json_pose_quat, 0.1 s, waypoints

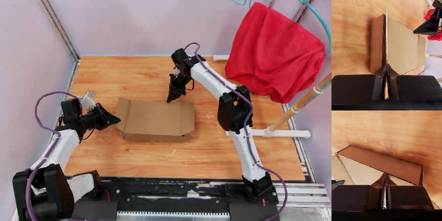R 401 20 76, 5 45 -89, -5 -89 -45, 0. L 276 241 107, 65 -52 -55, 5 -69 72, 2. Camera -117 12 855, 51 2 -86, 2 -100 -2
{"right": {"position": [0.401, 0.020, 0.076], "rotation": [0.232, -0.972, 0.030, -0.018], "gripper": 0.000}, "left": {"position": [0.276, 0.241, 0.107], "rotation": [0.358, 0.867, 0.156, 0.310], "gripper": 0.002}}

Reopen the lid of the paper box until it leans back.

{"right": {"position": [0.394, 0.019, 0.060], "rotation": [0.209, -0.977, 0.027, -0.007]}, "left": {"position": [0.278, 0.240, 0.126], "rotation": [0.365, 0.881, 0.204, 0.221], "gripper": 0.000}}
